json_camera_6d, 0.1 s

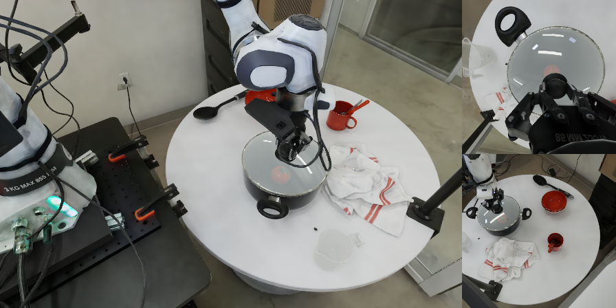R 153 -10 724, 4 68 73, -56 -59 58, 46. Camera 690, -3 -66 -75
{"arm": {"position": [0.153, -0.010, 0.724], "rotation": [-0.826, 0.433, -0.360, -0.562, -0.586, 0.584], "gripper": 0.046}}

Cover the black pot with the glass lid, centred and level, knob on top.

{"arm": {"position": [0.152, -0.006, 0.722], "rotation": [-0.827, 0.431, -0.361, -0.561, -0.586, 0.585], "gripper": 0.005}}
